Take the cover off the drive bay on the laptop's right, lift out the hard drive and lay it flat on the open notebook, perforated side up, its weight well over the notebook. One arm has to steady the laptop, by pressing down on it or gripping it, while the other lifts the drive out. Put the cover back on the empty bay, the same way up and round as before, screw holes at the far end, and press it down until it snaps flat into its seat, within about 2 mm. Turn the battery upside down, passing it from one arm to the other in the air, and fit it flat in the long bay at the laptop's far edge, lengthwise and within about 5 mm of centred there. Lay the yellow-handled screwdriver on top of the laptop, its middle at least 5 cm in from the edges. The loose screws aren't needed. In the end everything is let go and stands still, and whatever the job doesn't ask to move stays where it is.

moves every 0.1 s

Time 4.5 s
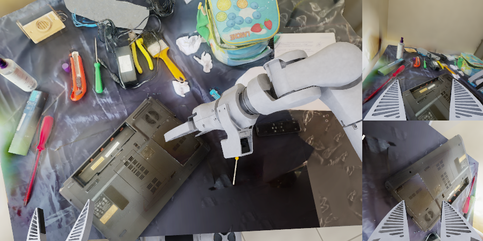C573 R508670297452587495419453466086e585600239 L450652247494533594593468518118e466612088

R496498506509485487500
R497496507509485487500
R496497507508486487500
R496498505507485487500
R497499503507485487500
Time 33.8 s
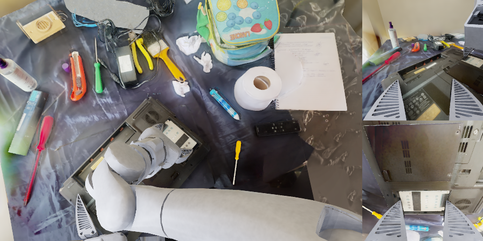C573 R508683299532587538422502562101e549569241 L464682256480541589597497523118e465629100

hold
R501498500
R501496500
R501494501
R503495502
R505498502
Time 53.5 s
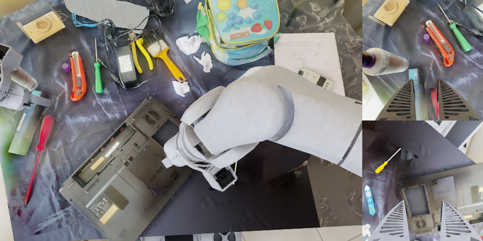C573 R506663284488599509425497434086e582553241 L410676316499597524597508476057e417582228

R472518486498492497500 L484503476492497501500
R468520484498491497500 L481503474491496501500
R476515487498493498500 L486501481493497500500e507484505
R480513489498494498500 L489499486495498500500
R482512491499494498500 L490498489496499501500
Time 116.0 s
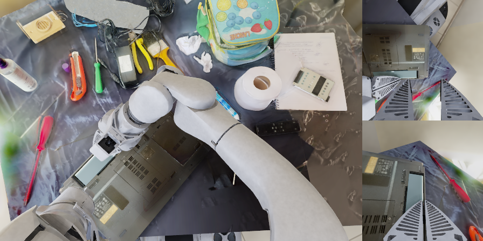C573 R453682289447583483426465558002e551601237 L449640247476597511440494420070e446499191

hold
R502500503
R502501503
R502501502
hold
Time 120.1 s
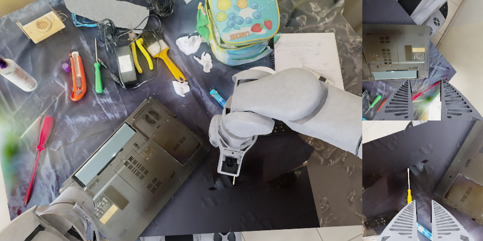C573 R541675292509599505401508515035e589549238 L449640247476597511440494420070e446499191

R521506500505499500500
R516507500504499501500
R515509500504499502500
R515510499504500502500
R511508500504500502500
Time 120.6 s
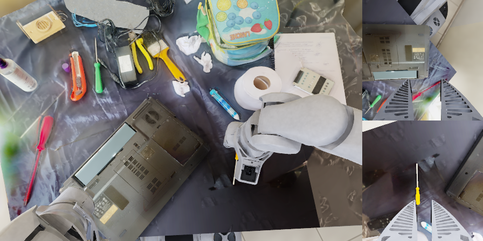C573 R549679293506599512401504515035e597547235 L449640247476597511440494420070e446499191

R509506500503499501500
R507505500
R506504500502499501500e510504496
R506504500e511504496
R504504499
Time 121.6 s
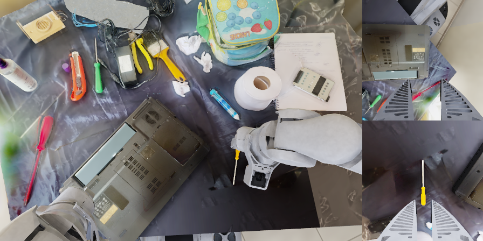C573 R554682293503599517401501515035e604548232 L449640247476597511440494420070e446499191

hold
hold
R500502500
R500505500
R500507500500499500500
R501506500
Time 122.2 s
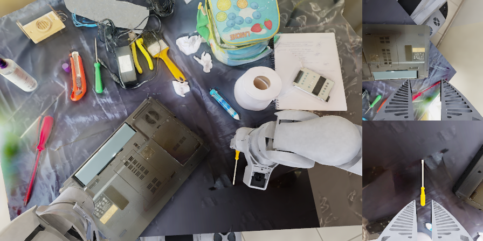C573 R554684293503598517401501514035e604548232 L449640247476597511440494420070e446499191

R501505500
R501506499
R501507499499499500500
R501506500
R501506498
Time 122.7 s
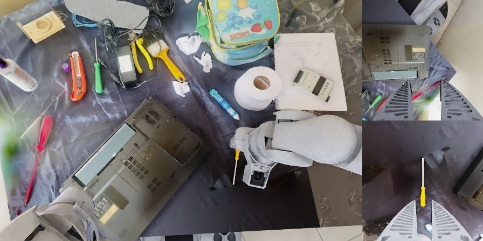C573 R554686294503598517401500514035e603550233 L449640247476597511440494420070e446499191

R500507498
R501508498
R501506498
R501506498
R501506499
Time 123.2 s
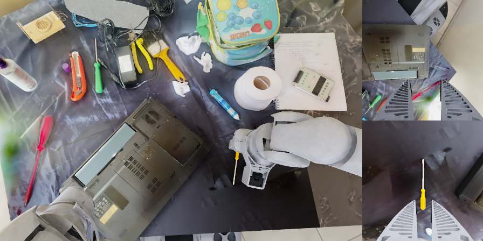C573 R554688293503599517401500513035e603551233 L449640247476597511440494420070e446499191

R501507500
R501506500
R501506500
R501507500
R501507500
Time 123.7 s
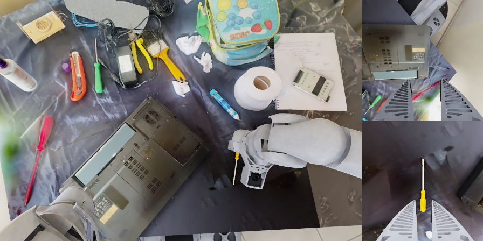C573 R554691293503599517401500513035e603553234 L449640247476597511440494420070e446499191

R501506500
R501503500
R501502500
hold
hold
R501501500500500500471
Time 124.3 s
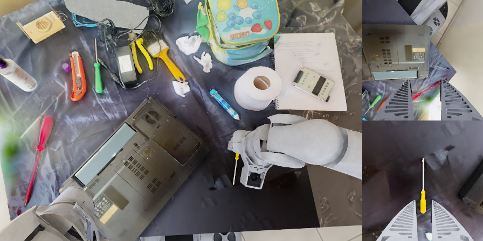C573 R554692293503599517401501513027e602553234 L449640247476597511440494420070e446499191

R501501500500500500471
R501500500500500500487
hold
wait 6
R500478499
R500456499
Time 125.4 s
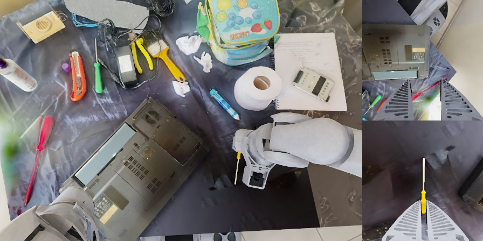C573 R555687293503599517401501513010e603551234 L449640247476597511440494420070e446499191

R489452500500496500491
R480460502501492501491
R467475501500488501491e492494502
R461487501500485500491
R472496500500489500491
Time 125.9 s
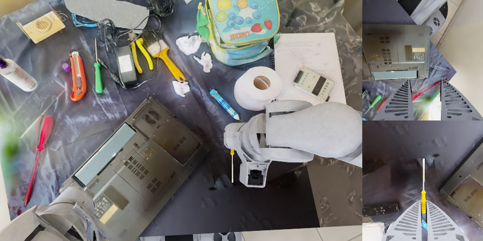C573 R544674294501598518400501498010e600545233 L449640247476597511440494420070e446499191

R472500498500488500491
R464500500500485501491
R467500498499487501491
R469500498499487500491
R463500499500485500491
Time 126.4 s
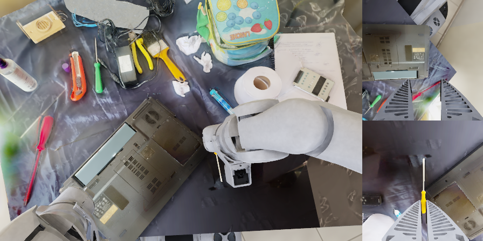C573 R529673294497598518403501476010e592547236 L449640247476597511440494420070e446499191

R468500498500488500491e485511509
R468501498499487500491e485513509
R464501499499485501491
R469501497499488501491
R469501496499488500491
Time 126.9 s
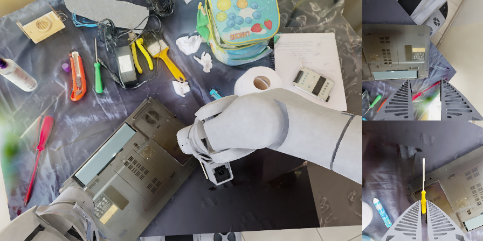C573 R514673294493598518410501456010e583551240 L449640247476597511440494420070e446499191

R463500498500485500491
R467500497500487500491
R468501496499487500491
R463500498499485500491
R468500496499487500491e479516505
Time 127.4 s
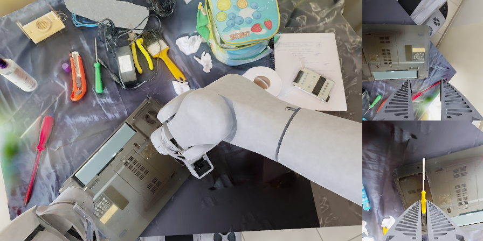C573 R498673294489598516423502436010e571556243 L449640247476597511440494420070e446499191

R470501495499488500491e479517504
R470502496499488501491
R470502496499488501491
R481501495499493500491
R485504495499495500491
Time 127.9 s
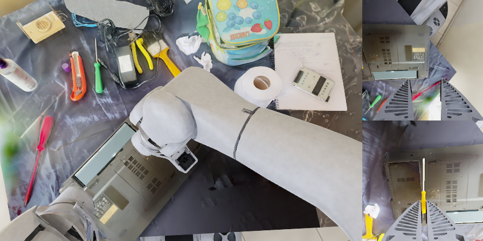C573 R488674293486598514434502425010e562562243 L449640247476597511440494420070e446499191

R484506496499494500491
R484507495499495500491
R488504494499497501491
R492505495
R495505497
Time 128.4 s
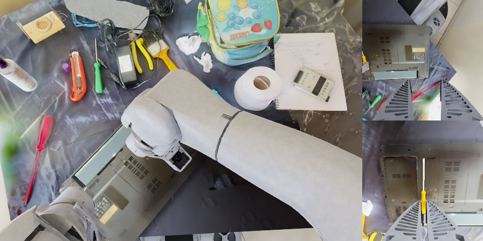C573 R485677292486598513438502421010e559565243 L449640247476597511440494420070e446499191

R495506497
R495505498
R495506498
R496506498
R496505498
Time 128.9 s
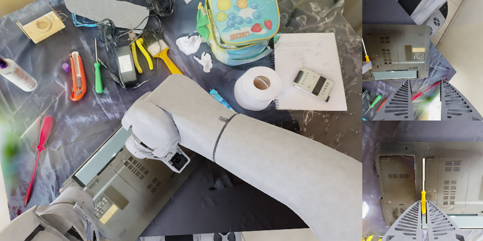C573 R484679292485598513439501421010e558567243 L449640247476597511440494420070e446499191

R497502499
R498501500
hold
R498501499
R498500498
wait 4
R499502500
R499503500
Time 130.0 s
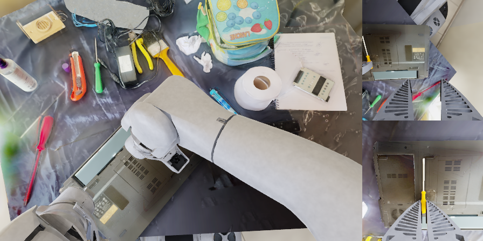C573 R483680292485598513439501421010e558567243 L449640247476597511440494420070e446499191

R499505499
R500505500
R501506500
R501506501
R500500500
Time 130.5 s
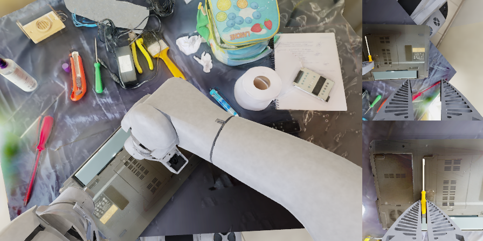C573 R482681291485598512439500421010e558568243 L449640247476597511440494420070e446499191

R500500500
R501499500
R501499499
hold
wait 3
R501499501500500500521
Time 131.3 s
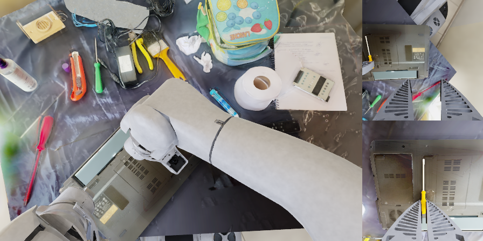C573 R482681291485598513439501421011e558568243 L449640247476597511440494420070e446499191

R501499500500500500521
R501500500500500500518
hold
hold
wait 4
R500490500
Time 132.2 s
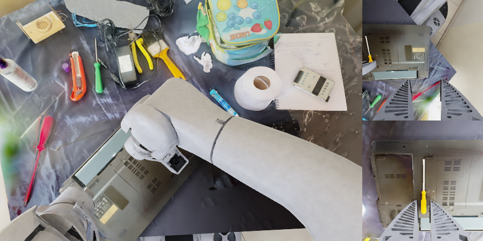C573 R483681291485598513439501421028e559567243 L449640247476597511440494420071e446499191

R500480500
R507473498
R512471496
R526470493500500500540
R536469491500500501540
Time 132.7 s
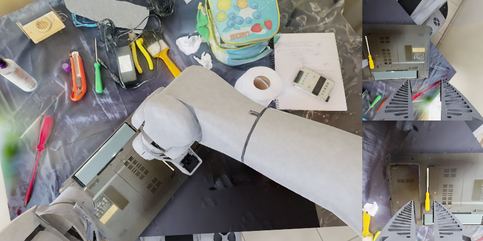C573 R491670289485598512439501421055e566558243 L449640247476597511440494420071e446499191

R541467492500500501540
R541467495500500501526
R526479497501500500516
R511492499500500500505
R502499500e502504501
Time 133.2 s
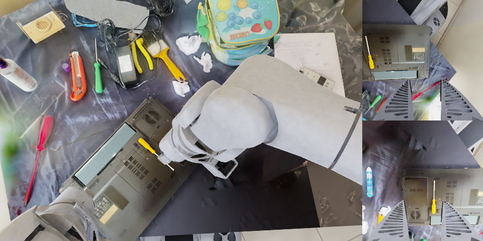C573 R503660287484598512439500421088e580549240 L449640247476597511440494420071e446499191

hold
hold
hold
hold
hold
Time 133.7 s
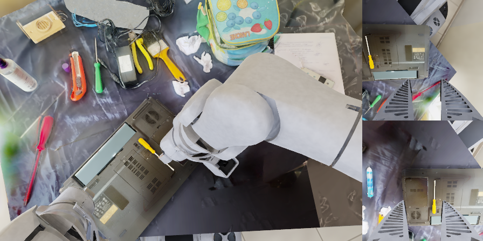C573 R503660288484598512439500421088e580550241 L449640247476597511440494420071e446499191

hold
hold
hold
hold
hold
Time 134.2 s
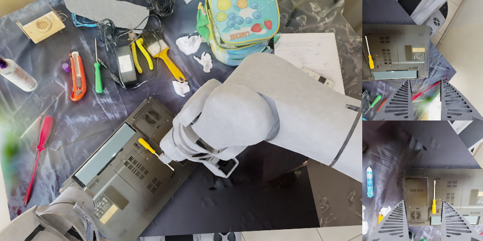C573 R503660288484598512439500421088e580550241 L449640247476597511440494420071e446499191

hold
hold
hold
hold
hold
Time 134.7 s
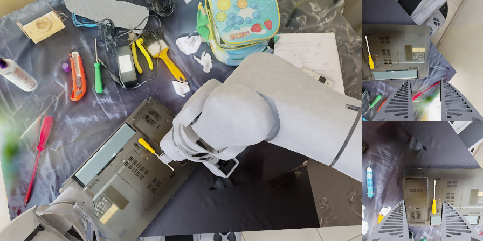C573 R503660288484598512439500421088e580550241 L449640247476597511440494420071e446499191

hold
hold
hold
hold
hold
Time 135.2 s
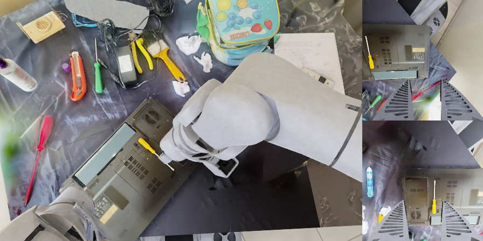C573 R503660288484598512439500421088e580550241 L449640247476597511440494420071e446499191

done
